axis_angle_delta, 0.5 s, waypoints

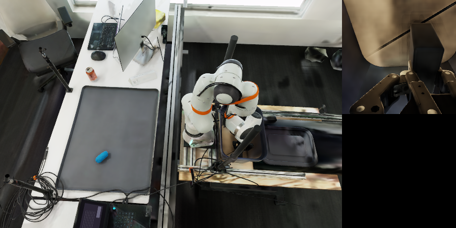R 321 -104 54, -4 -32 -95, 100 -7 -1, 27. Camera -101 -597 1481, -4 46 -89, 100 7 0

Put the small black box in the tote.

position: -0.1 1.0 -0.3; rotation: 0.63 -0.56 0.54 2.1; gripper: 0.0
